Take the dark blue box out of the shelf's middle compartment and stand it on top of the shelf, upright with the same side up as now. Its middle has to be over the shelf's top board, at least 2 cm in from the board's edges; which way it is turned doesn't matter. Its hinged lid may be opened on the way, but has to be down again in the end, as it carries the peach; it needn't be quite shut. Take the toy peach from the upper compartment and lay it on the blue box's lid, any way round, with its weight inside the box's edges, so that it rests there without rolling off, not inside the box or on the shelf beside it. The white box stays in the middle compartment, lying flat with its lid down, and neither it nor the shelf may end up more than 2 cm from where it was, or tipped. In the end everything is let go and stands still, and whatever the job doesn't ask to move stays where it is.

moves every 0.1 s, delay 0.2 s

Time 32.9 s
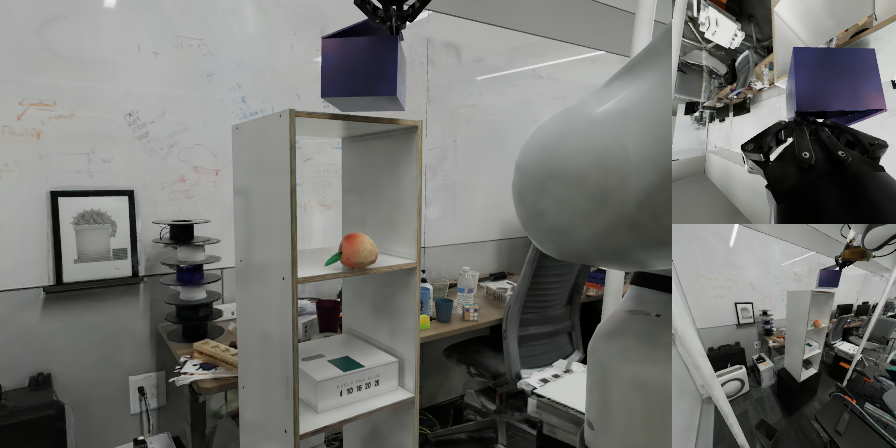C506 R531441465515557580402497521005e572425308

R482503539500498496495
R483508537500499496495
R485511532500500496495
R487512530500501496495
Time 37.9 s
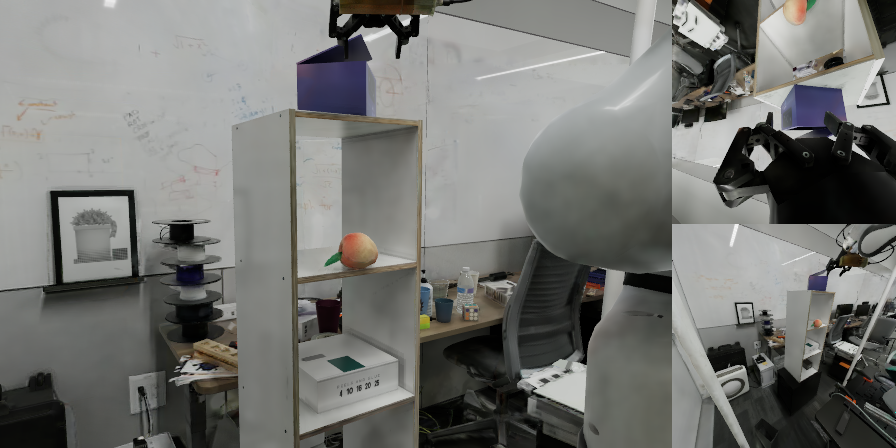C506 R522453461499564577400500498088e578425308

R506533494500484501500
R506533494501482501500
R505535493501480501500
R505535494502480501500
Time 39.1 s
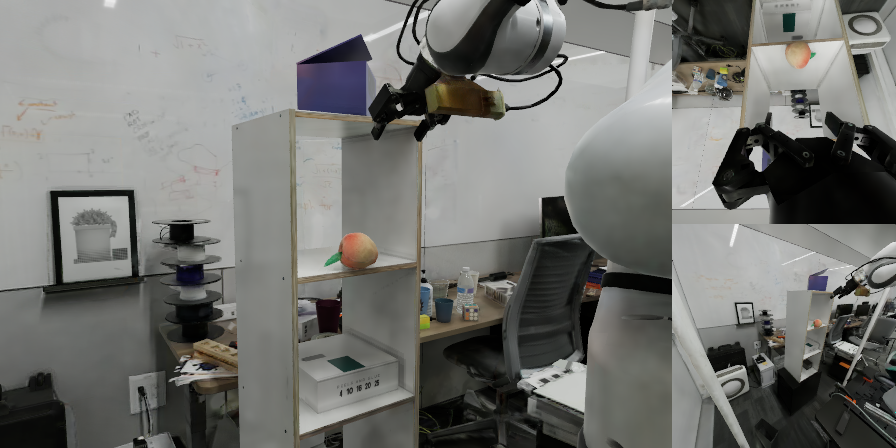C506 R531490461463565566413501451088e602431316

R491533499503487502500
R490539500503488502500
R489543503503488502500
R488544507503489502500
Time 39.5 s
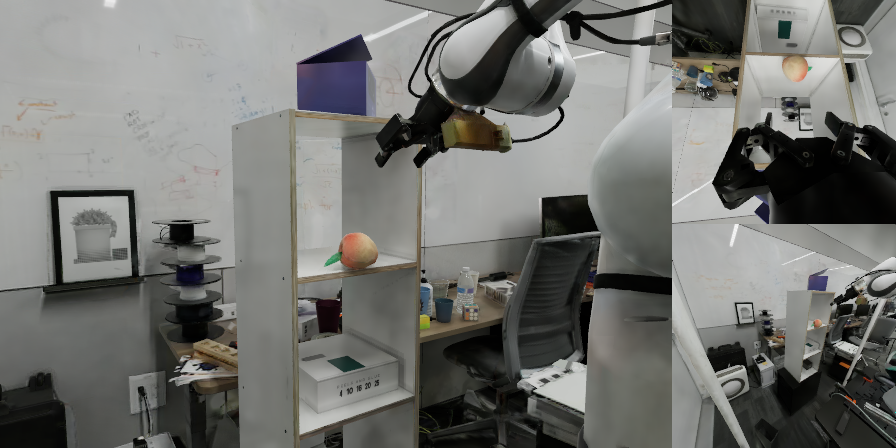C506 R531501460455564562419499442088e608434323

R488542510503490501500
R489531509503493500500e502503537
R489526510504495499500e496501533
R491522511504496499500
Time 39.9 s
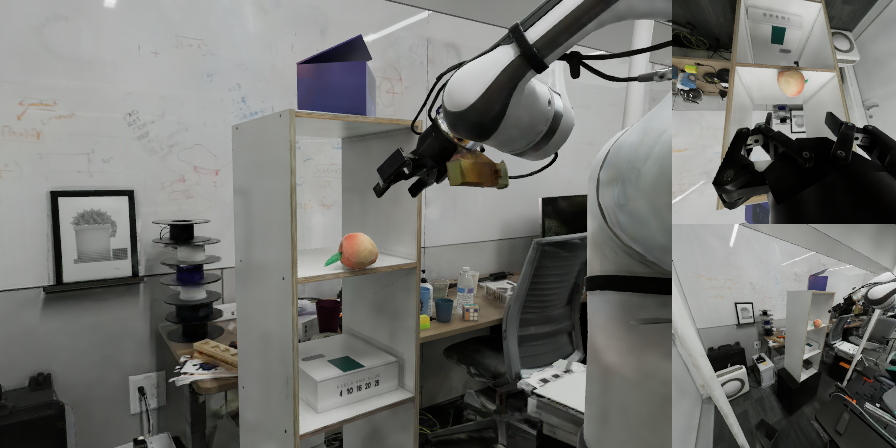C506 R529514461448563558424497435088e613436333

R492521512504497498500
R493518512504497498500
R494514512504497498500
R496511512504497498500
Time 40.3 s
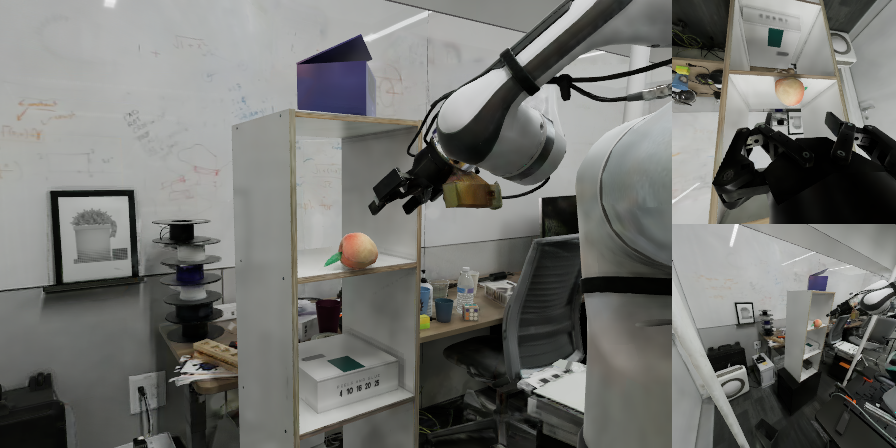C506 R527521462447562557425496434088e613437340

R497509512504497497500
R497507511504497497500
R496507511504497498500
R496507511505498498500
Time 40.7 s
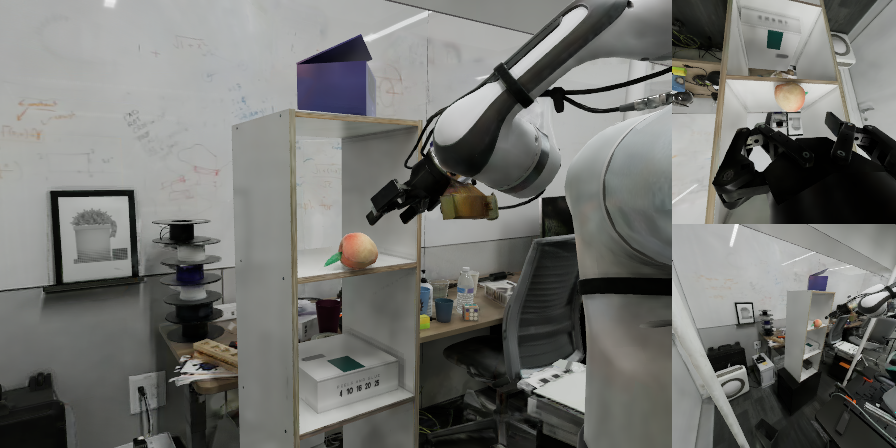C506 R526524463446563556426496433088e612438344

R497504510505498498500
R497502509504498497500
R498500508504498497500
R499499508504498497500
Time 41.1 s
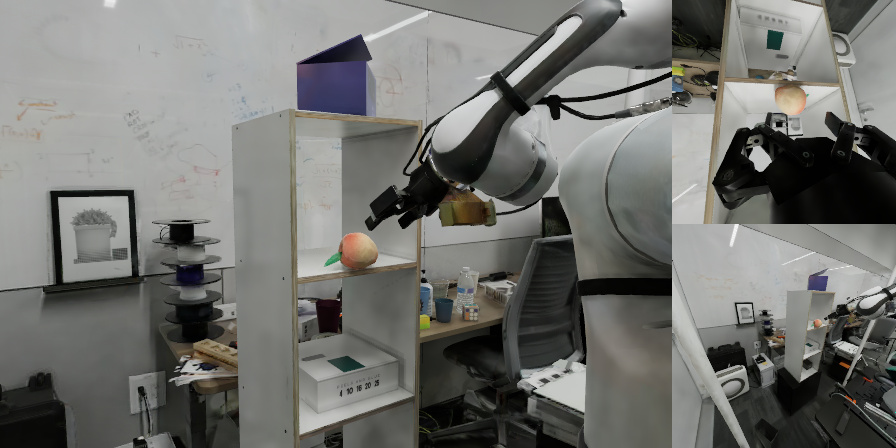C506 R526526464446562556426496433088e612438347

R499499508504498498500
R499499508504498498500
R498499506503498498500
R499499504502499498500
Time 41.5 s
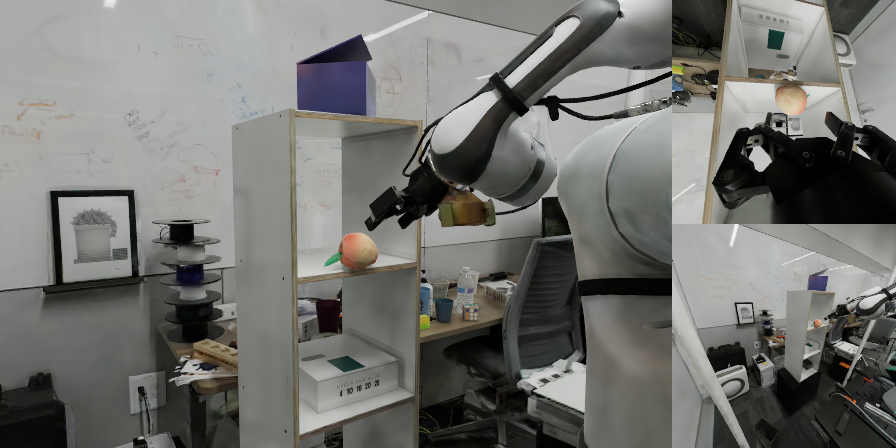C506 R526526465446562557426498433088e611438347

R499499502
hold
hold
hold
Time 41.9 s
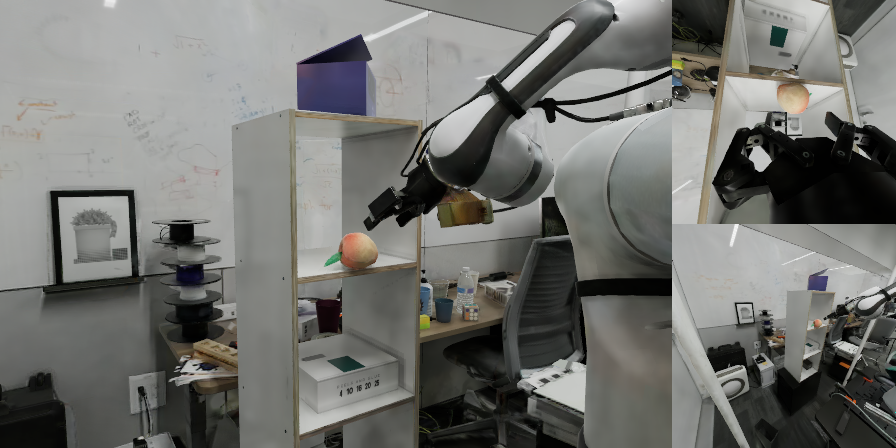C506 R525526466446562558427500432088e611438349

hold
hold
R495507506500498501500
R489514513500495501500
R484519518500494501500
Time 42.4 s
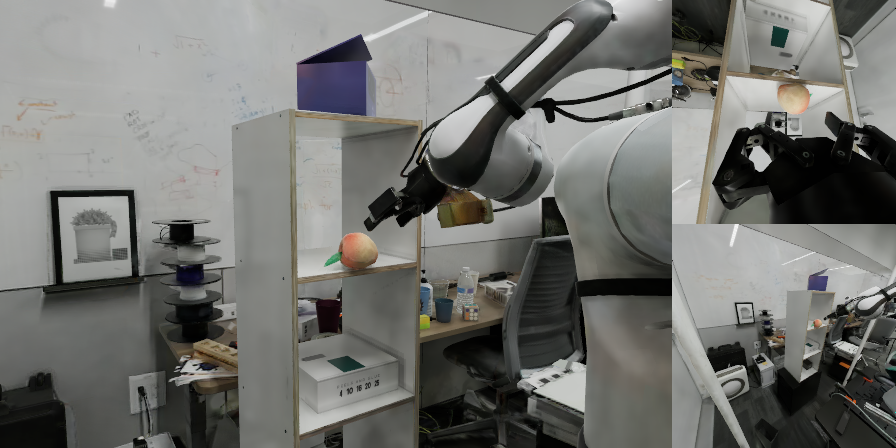C506 R525526466447562558427501431088e610438351

R479519521500494501500
R479517519500496502500
R480515518500497502500
R481515516500498502500
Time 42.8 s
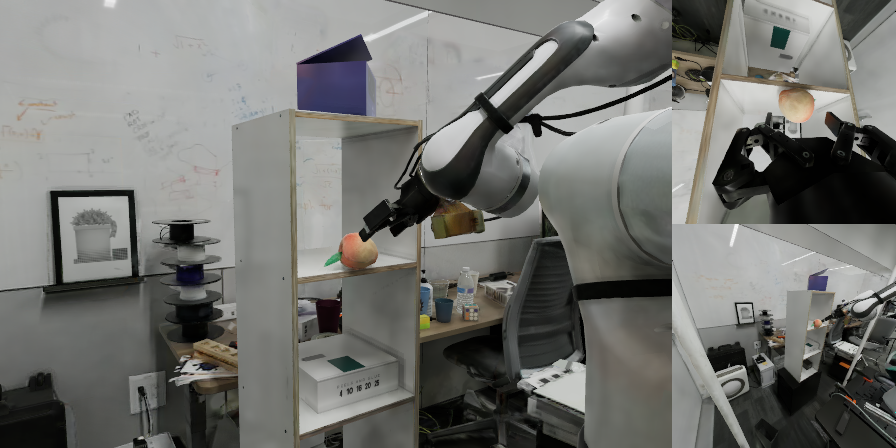C506 R522533471445563555430501429088e608440359

R482515516
R482516516
R482516516
R486512512
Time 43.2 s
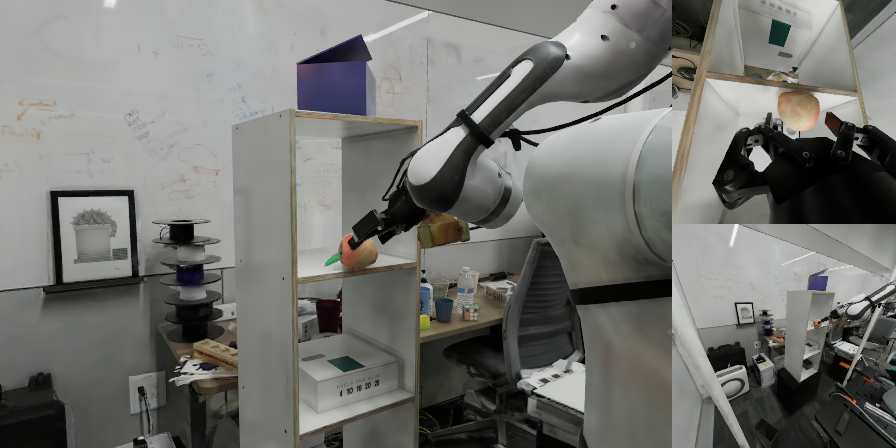C506 R517537476445563555431501428088e605442367

R491508508
R495504505
R498503503
R498503502500500503460
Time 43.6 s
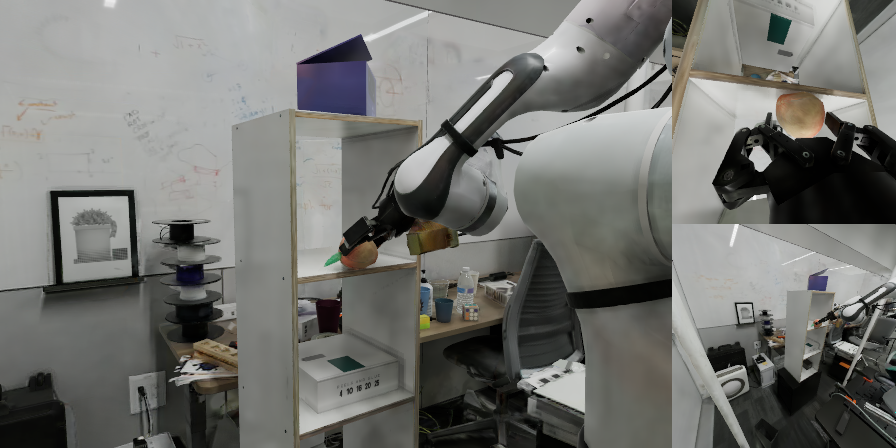C506 R514539478445563555431502428088e602443371

R497503501500499503460
R497502500500499502460
R497501500500499501460
R498501499499500500460
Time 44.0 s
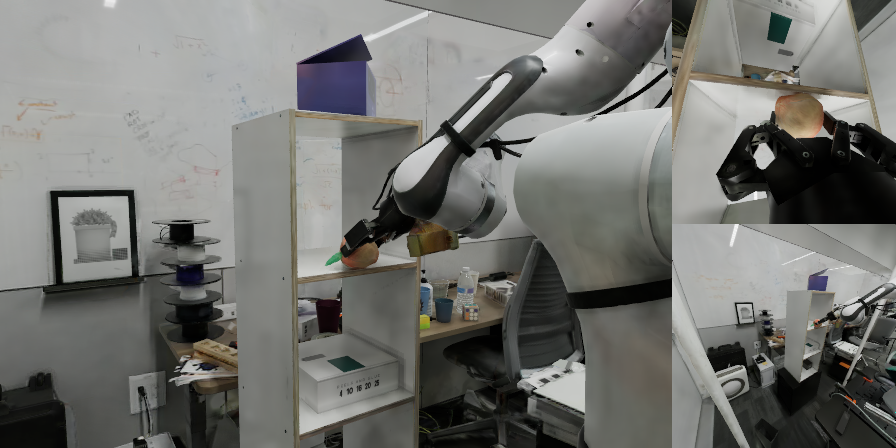C506 R514540479443561555431501428073e603444372

R499501498499500500460
R499501498499500499460
R499501498
R500501498
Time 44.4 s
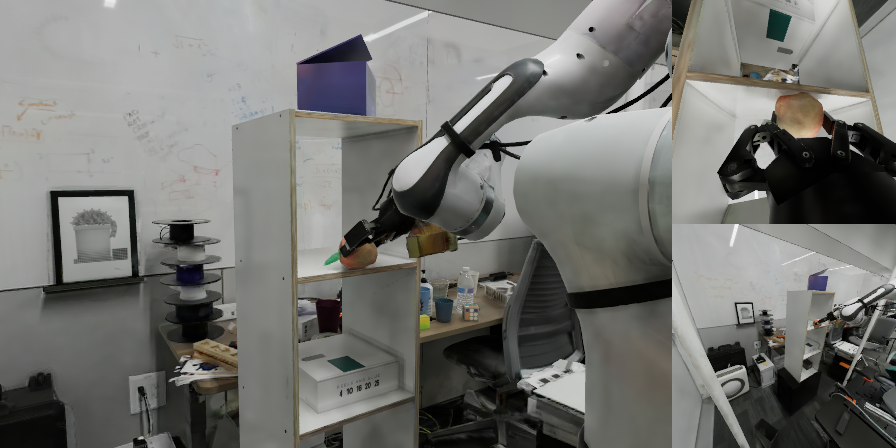C506 R514540479443561555431500428073e604445373

R500501498
R501501498
R505493491
R510484485
R518469477500500500490
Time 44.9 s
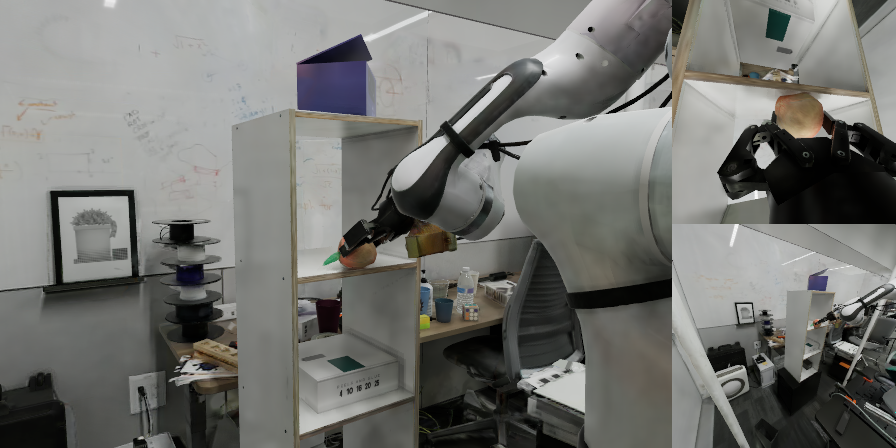C506 R513540479442561554431500428073e605445371

R527457473
R534447471501500500490
R536440470502500501490
R533434472503499503490
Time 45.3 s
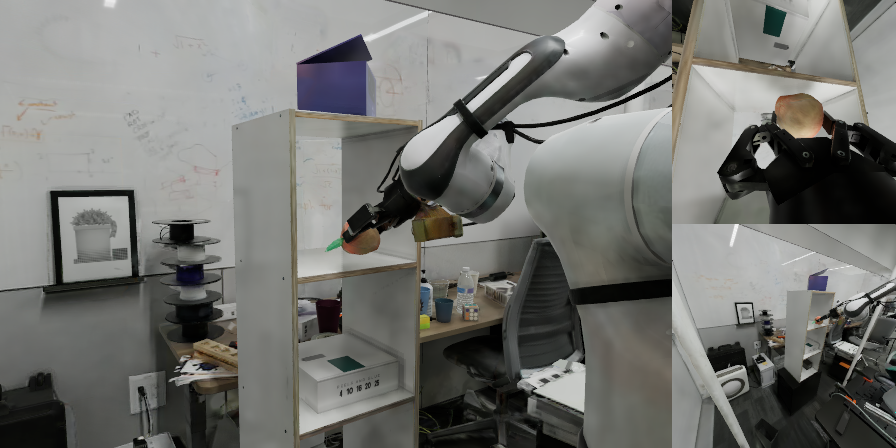C506 R517528474442560554432500427073e610443360

R529429474505499506490
R524425477506498508490
R521423478506498510490
R516421481506498510490
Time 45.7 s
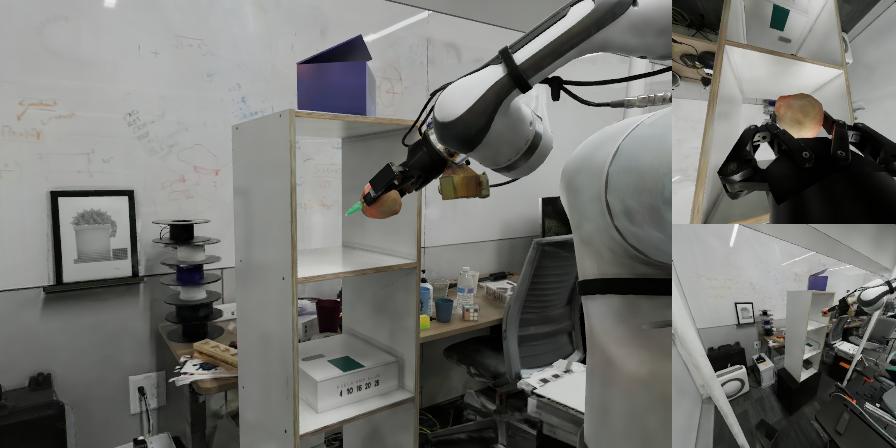C506 R526509468441557557432502427073e620444342

R512420484506498509490
R508420489504500507490
R506420494503502506490
R505421498502505504490
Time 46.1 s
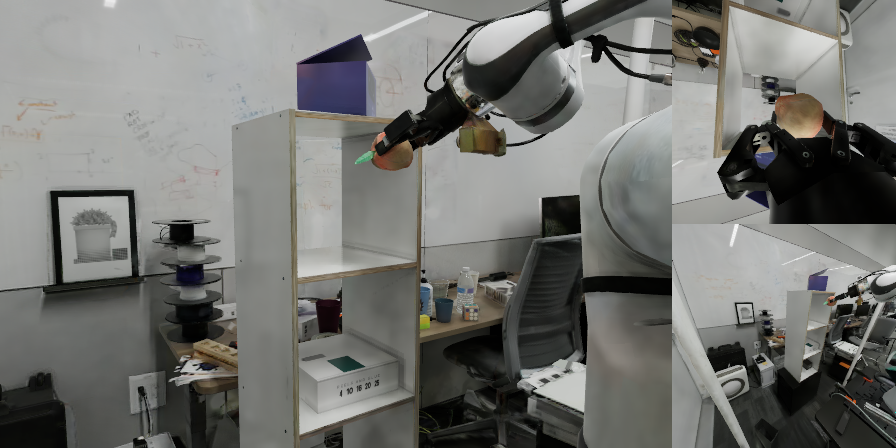C506 R529485464435548559434501425073e628450330

R504423500501507503490
R504425502500508502490
R504426503499510501490
R503428507499511501490
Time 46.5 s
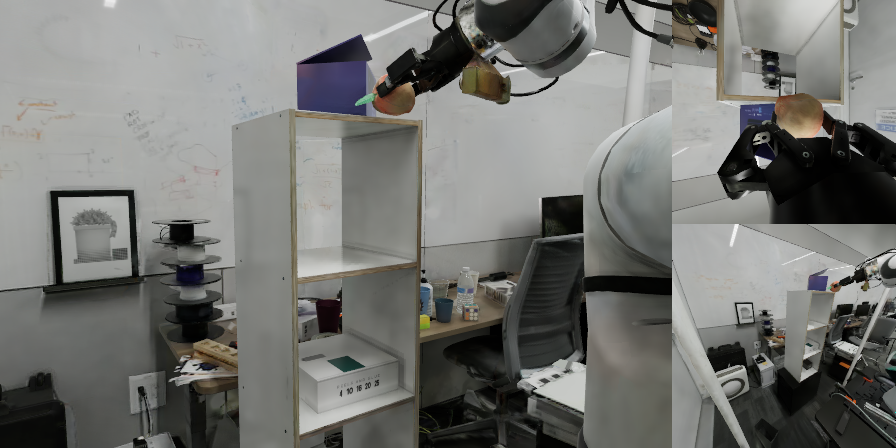C506 R529460463434542563431501427073e629451325

R502429512498513500490
R496432520498514499490
R491434527498515498490
R484452538497513498490
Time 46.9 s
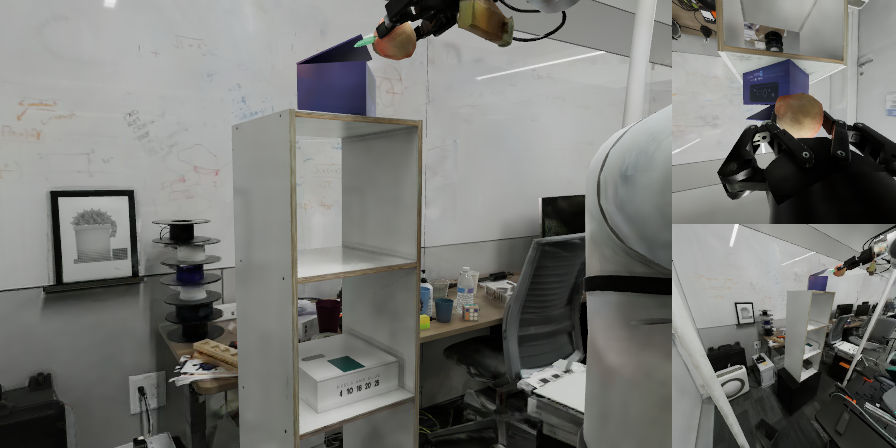C506 R529436463437538568426500432073e624446324

R479469546497511497490
R479484547497509497490e450464526
R476493549497507497490e452469531
R477496549498505498490
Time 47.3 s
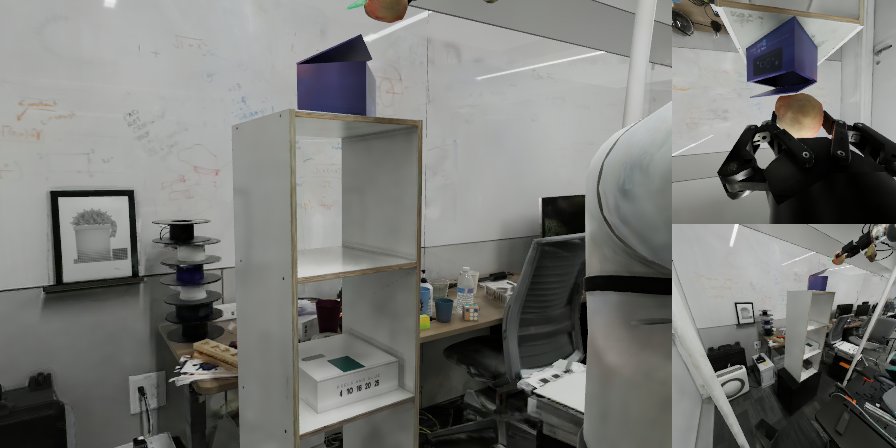C506 R524422470443539572421500438073e614437328

R480498547499504498490
R486497537500504498490
R489496533501503498490
R491496529501503498490
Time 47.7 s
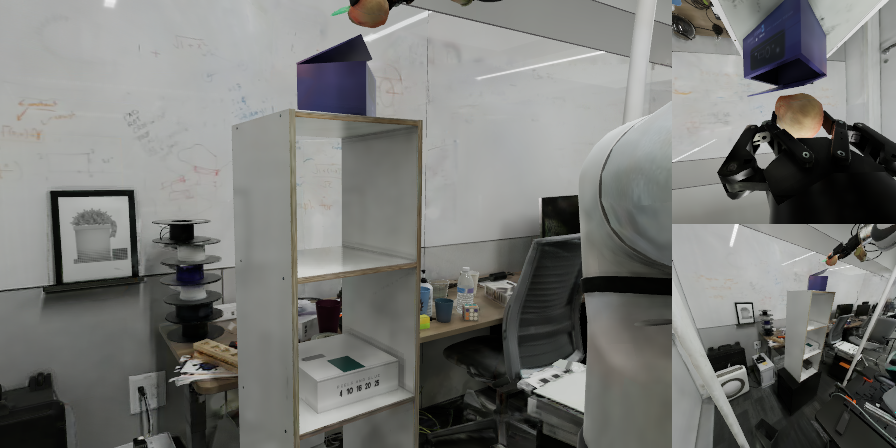C506 R517423481444542572420498440073e605432336

R492497528501503499490
R493497525501503498490
R494497522501503498490
R495497520502503498490
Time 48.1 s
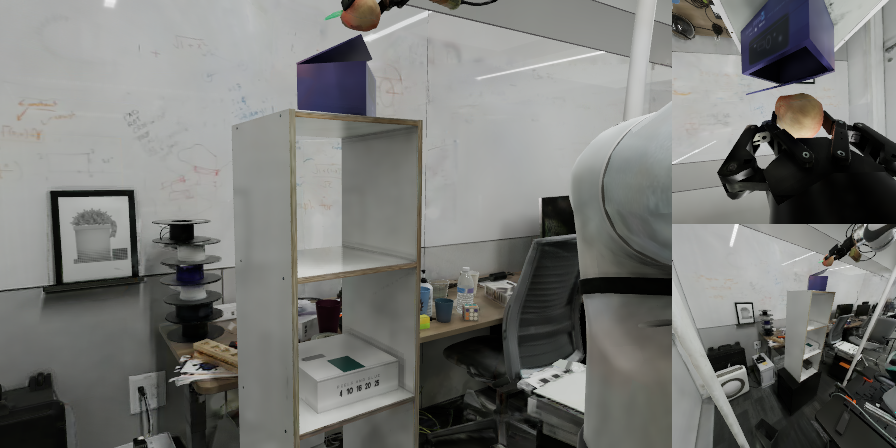C506 R515422486445542572420498440073e601430341

R495498519502502498490
R496498518501502498490
R496498518
R497498516501503499490
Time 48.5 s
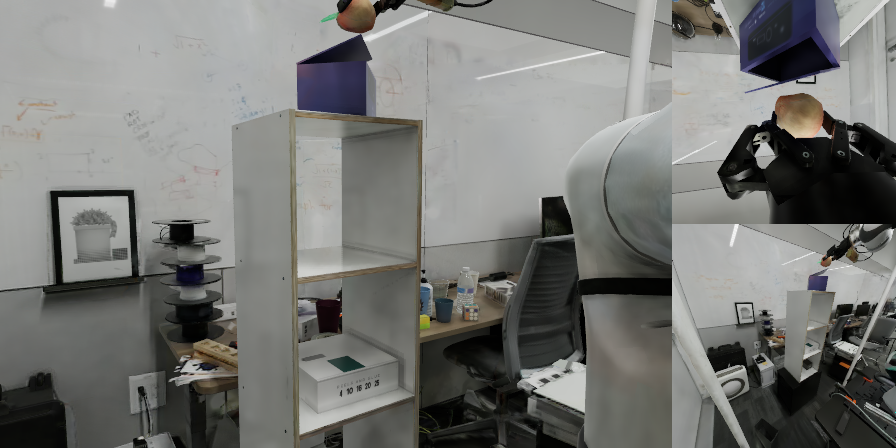C506 R513422490445542572420498440073e598429343

R499499513501503498490
R500499510502502498490
R501499509502502499490
R501499508
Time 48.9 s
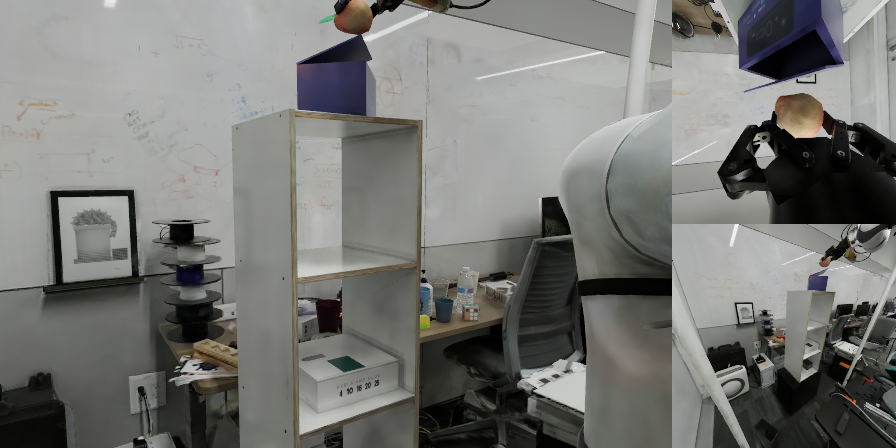C506 R512422491445543572420498440073e596429345

R501499508
R501499507
R500499505
R500499503
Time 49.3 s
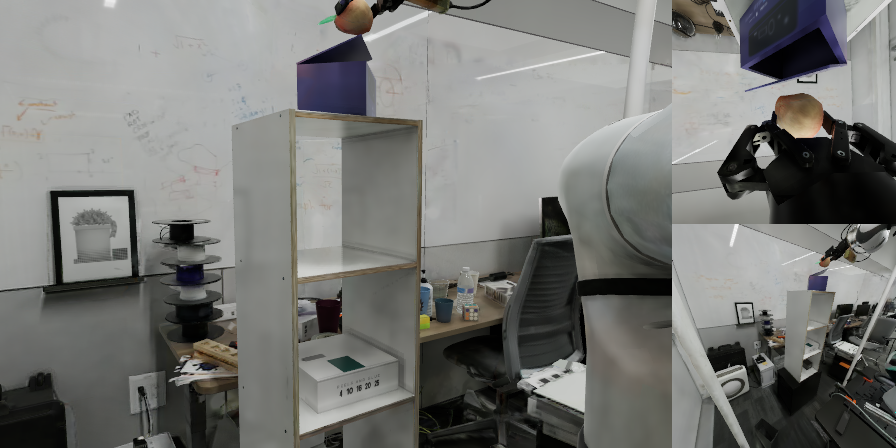C506 R512422493446542573419499441073e596429345

hold
hold
hold
hold
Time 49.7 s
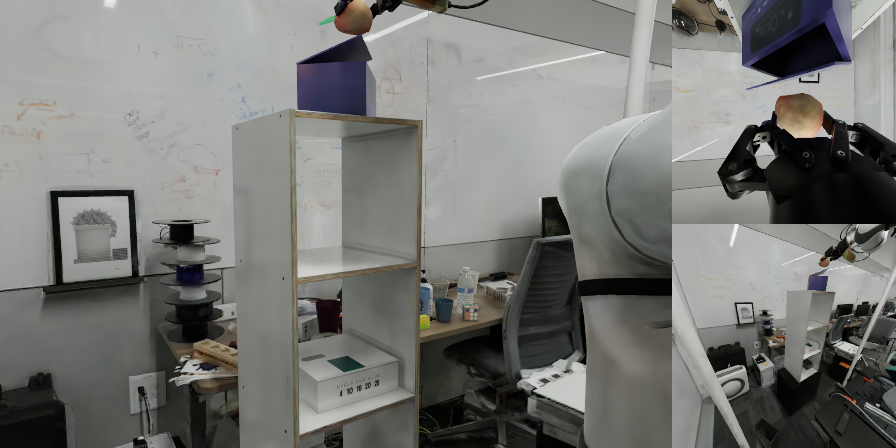C506 R512421494447542574419500442073e594428346

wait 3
R494505506497500498490
R489511512494500496490
R485519517491500493490
R483523520489500490490
R486525518488501489490
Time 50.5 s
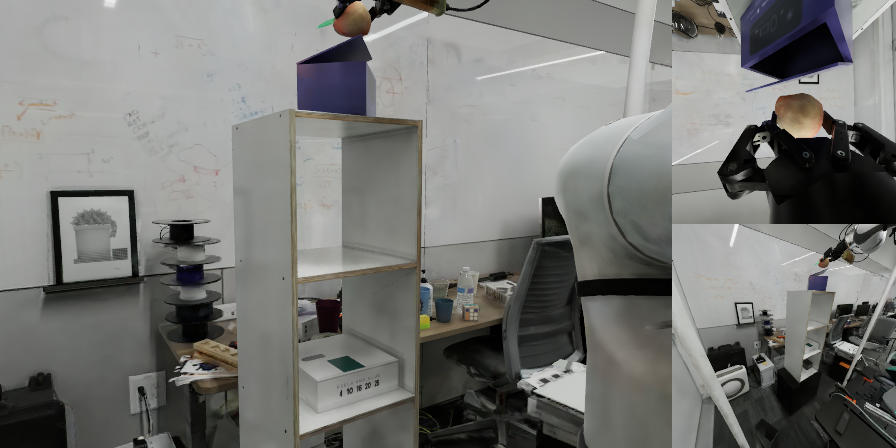C506 R510424496447545572419499441073e591428348

R489525515488501488490
R495523509491501490490
R499522505494501493490
R503522502496501495490
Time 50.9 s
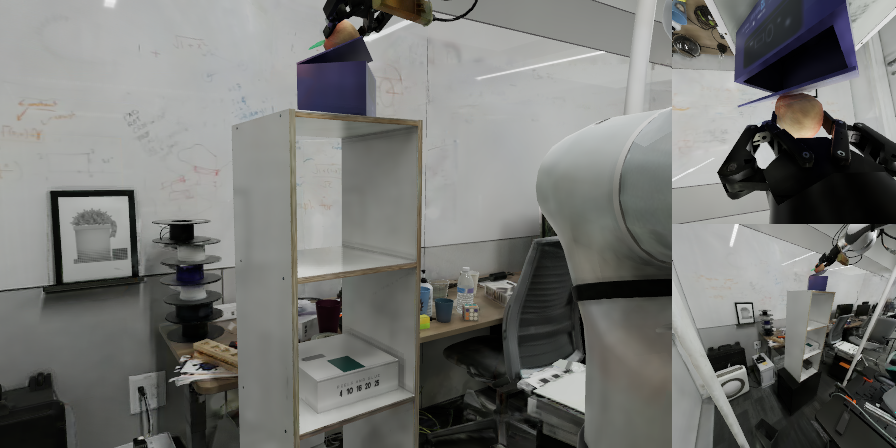C506 R505433501451557566419499441073e584427353

R504525500497501497490
R504521499497500497490
R503517499498500498490
R504512499
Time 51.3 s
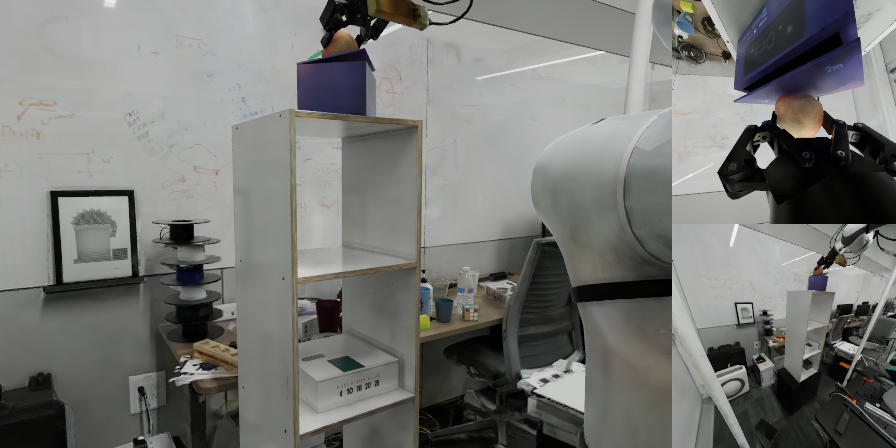C506 R505437502453560565419500442073e581427354

R503510499
R504509499499500499515
R504509499499500499515
R503507500499500499515
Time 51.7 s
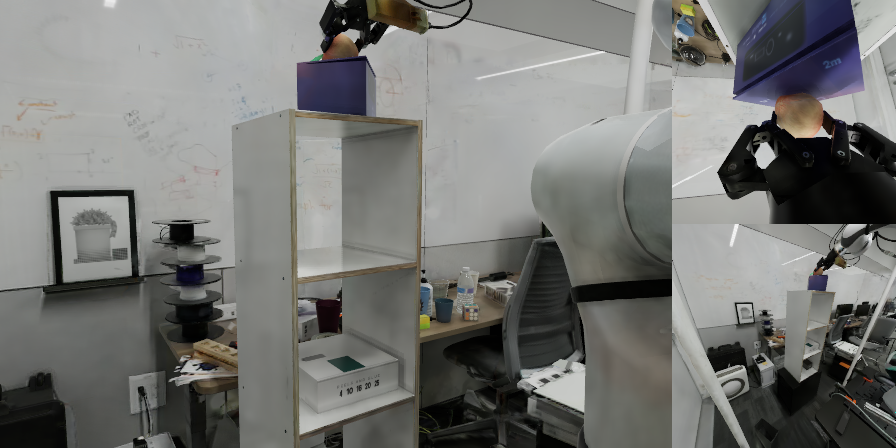C506 R505438502453561565419500442073e581427354

R502504499499500499510
R500502499
hold
hold
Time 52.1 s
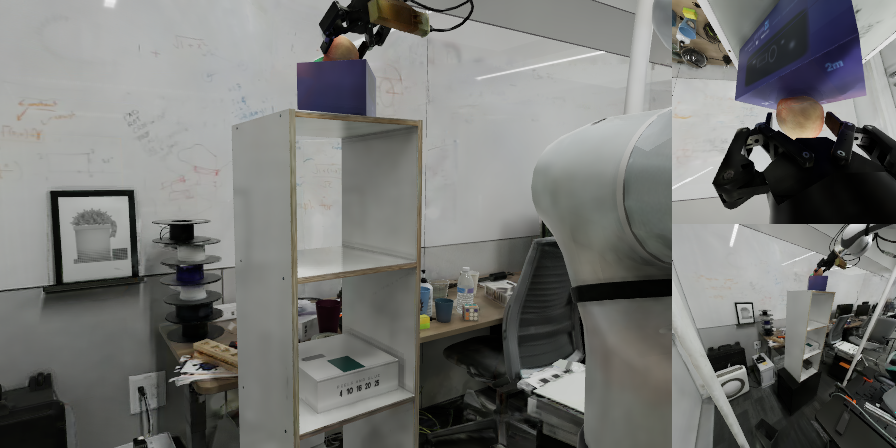C506 R506440502454561564419500442088e581427353

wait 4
R505493494
R509486488
R515482482
R518480477
R521483473502501503500
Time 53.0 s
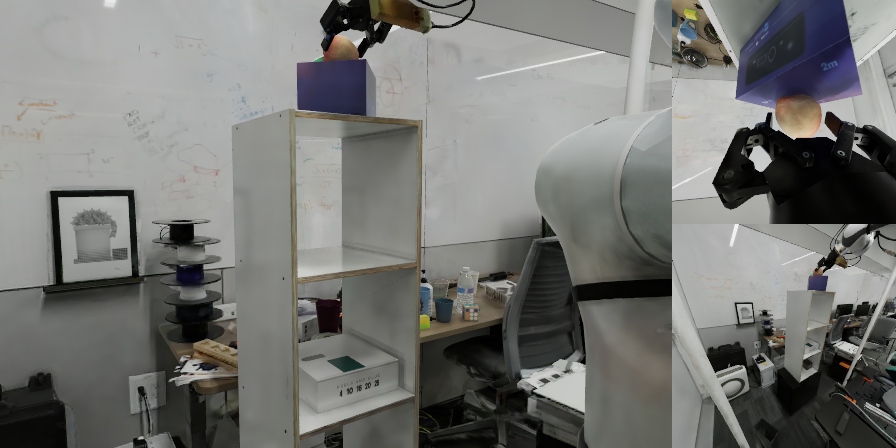C506 R507437499455562564419501441088e582426351

R521487472504501506500
R520492473505500507500
R513495479505499507500
R510496481505499508500
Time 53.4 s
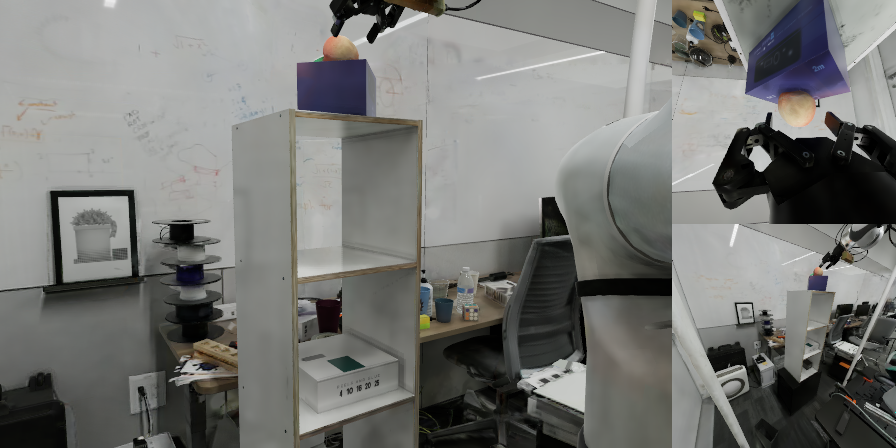C506 R513432493455560566418503442088e588426346

R507497483506500508500
R506498484506500508500
R505498485506500507500
R505498486505500507500
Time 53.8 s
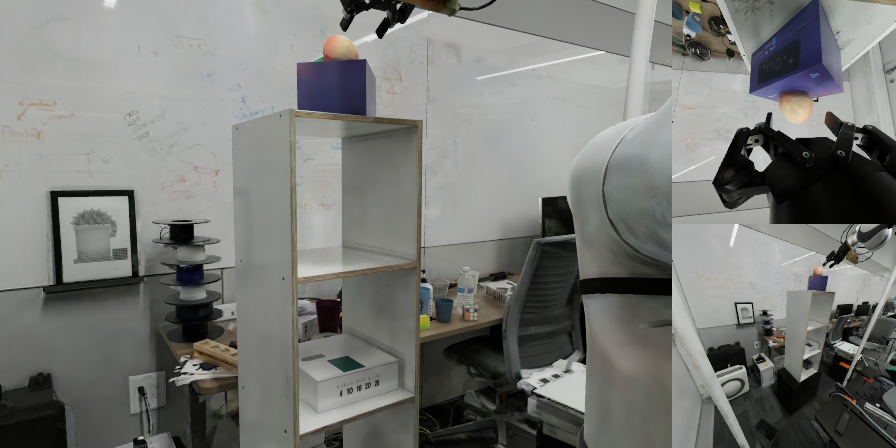C506 R516432489452555569419502442088e595428342

R505498487505500506500
R506498487505500506500
R505498488504501506500
R504498490503501505500
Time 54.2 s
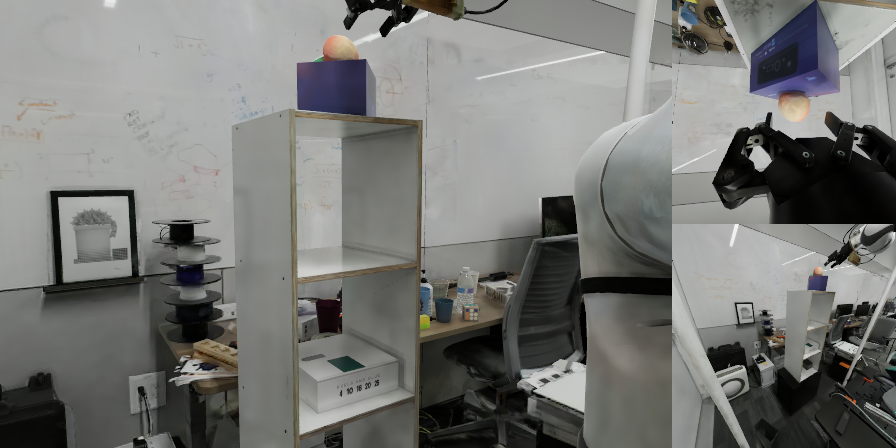C506 R518431486450550571419502441088e600429339

R502498493502501504500
R501498495502501504500
R500498497501501504500
R500498497501501503500
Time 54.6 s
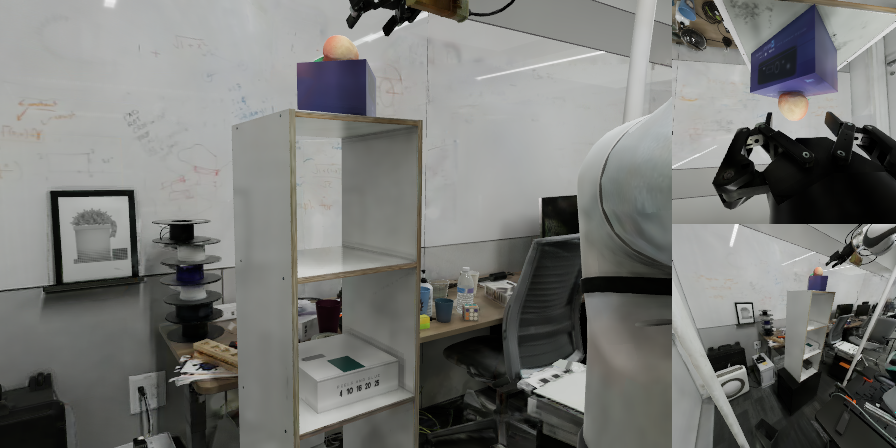C506 R519431484449547572419502441088e602430337

R500498497
R500498498
hold
hold
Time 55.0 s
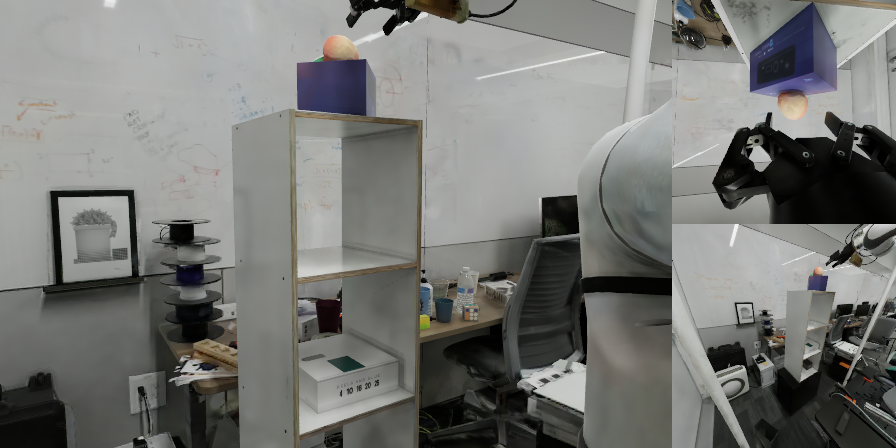C506 R519431484449546573418500442088e603431337

hold
hold
hold
hold
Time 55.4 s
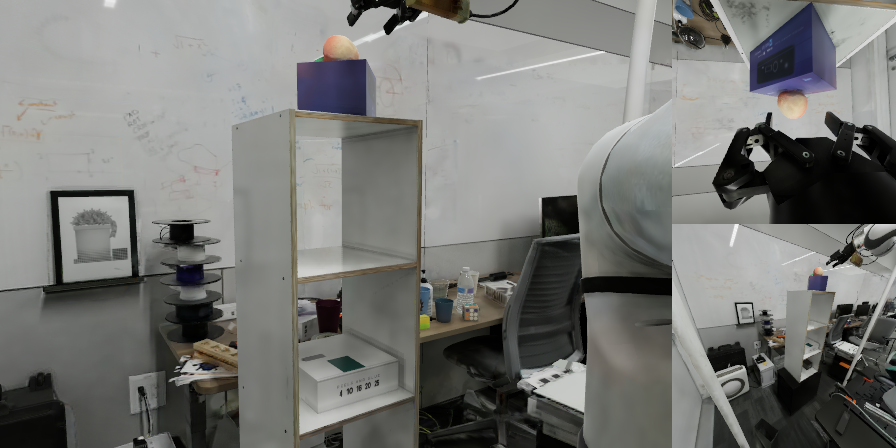C506 R519431484448545573418500442088e604431336

hold
hold
hold
hold
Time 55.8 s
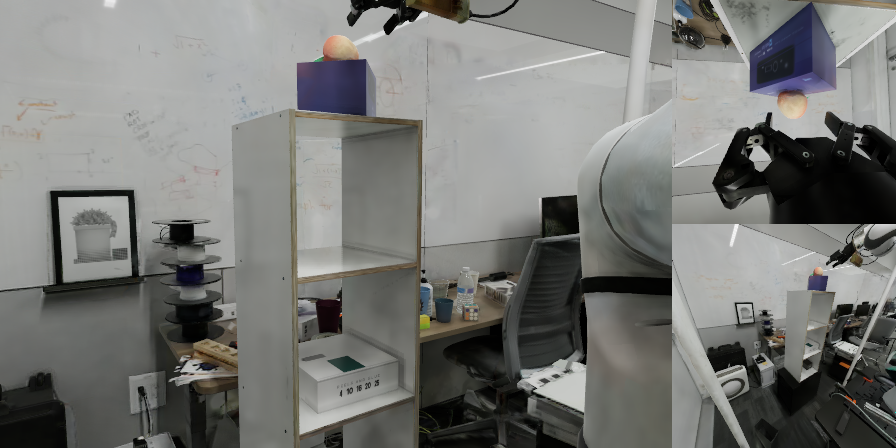C506 R519431483448545573418500442088e604431336

hold
hold
hold
hold
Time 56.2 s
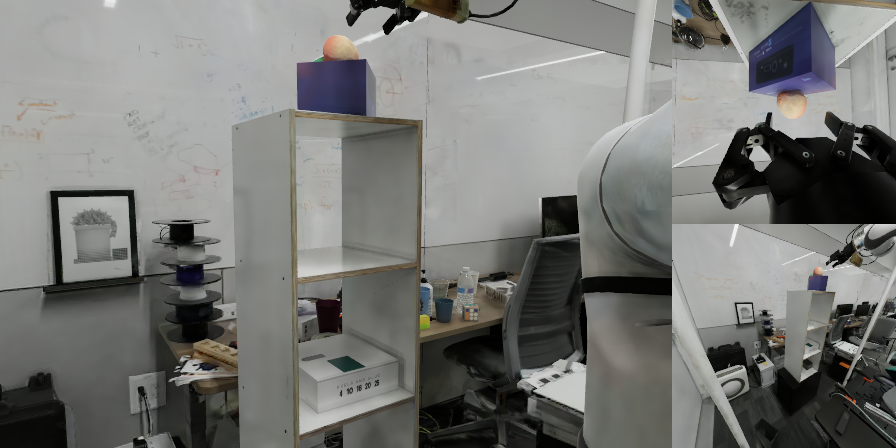C506 R519431483448545573419500442088e604431337

hold
hold
hold
hold
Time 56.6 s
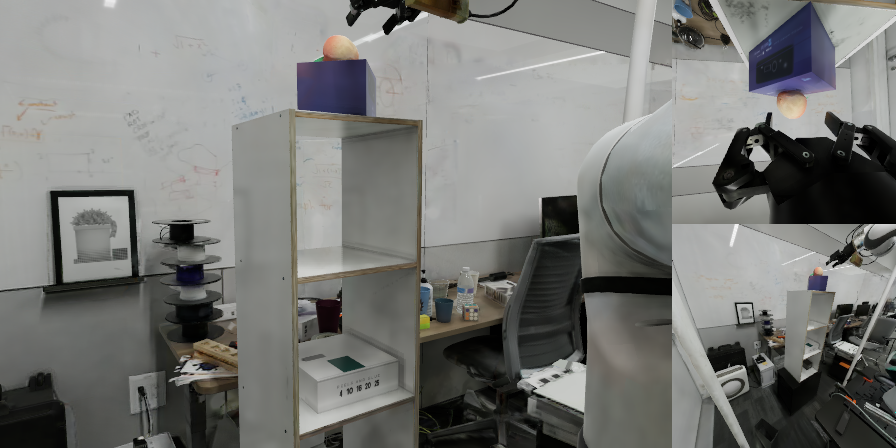C506 R519431483448545573419500442088e604431337

done
